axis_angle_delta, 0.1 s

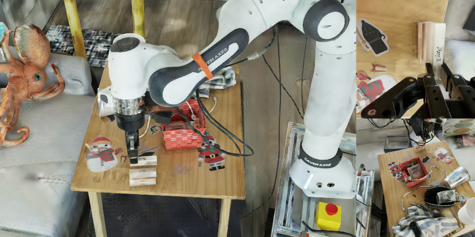R 509 312 103, -5 16 -99, -36 92 17, 16. Camera 173 1081 1066, 19 -69 -70, -96 -26 0

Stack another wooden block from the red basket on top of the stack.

position: 0.0 0.8 -0.6; rotation: 0.63 0.67 0.39 0.5; gripper: 0.0
